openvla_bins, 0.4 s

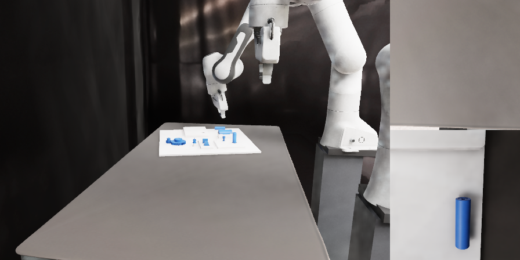R 129 -72 1543, 21 95 25, -10 -23 97, 32. L 166 -127 773, -1 97 25, 12 -25 96, 78. Camera 374, 0 -97 -23

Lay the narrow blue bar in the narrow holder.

128 126 135 128 128 128 105 128 128 128 128 128 128 255
